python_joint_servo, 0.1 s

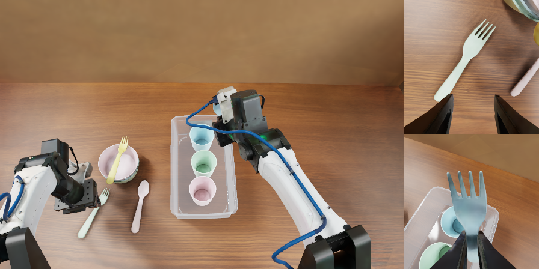R joints 19 100 84 -27 -4 -6, 469 -83 212, 66 29 -69, 40 -92 0, 12. L joints 12 98 66 -62 10 4, 276 279 80, -4 -19 -98, 18 -97 18, 43. Camera 37 -8 933, 48 -2 -88, -1 -100 2
right.servo_j([0.326, 1.752, 1.474, -0.480, -0.061, -0.097])
right.gripper.move(0.012)
left.servo_j([0.204, 1.702, 1.145, -1.085, 0.166, 0.064])
left.gripper.move(0.043)

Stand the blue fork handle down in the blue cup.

right.servo_j([0.422, 1.841, 1.344, -0.095, 0.000, -0.030])
right.gripper.move(0.000)
left.servo_j([0.216, 1.718, 1.179, -1.086, 0.163, 0.062])
left.gripper.move(0.044)
